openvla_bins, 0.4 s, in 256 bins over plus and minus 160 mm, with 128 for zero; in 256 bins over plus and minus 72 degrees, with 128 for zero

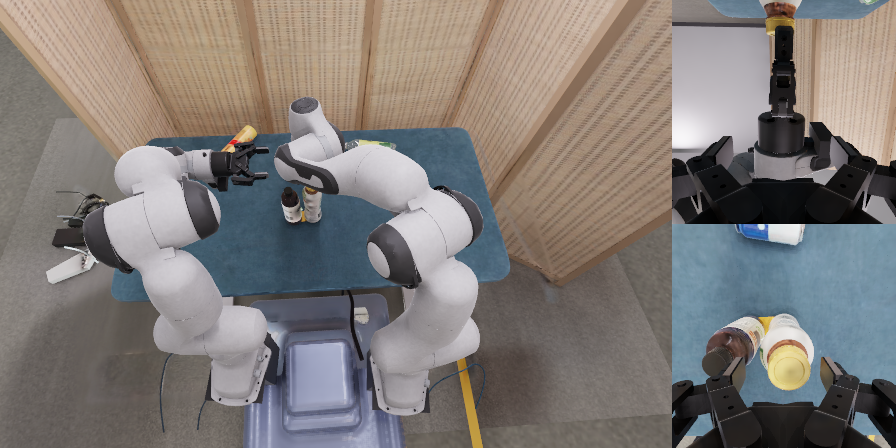R -85 -143 1173, -2 45 89, 100 -5 5, 67. L -207 -184 1073, 100 -5 5, -7 -88 47, 85. Camera 1205, 2 -47 -88

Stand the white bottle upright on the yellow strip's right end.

160 131 100 128 128 128 201 128 128 128 128 128 128 255
